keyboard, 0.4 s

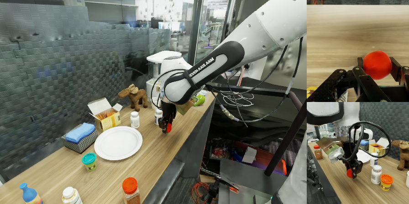R 66 479 583, -1 100 0, -56 0 -83, 40. Camera 530, 0 49 87, 100 0 0

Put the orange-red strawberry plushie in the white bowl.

> d12 r27 w51 i1 j1 x40
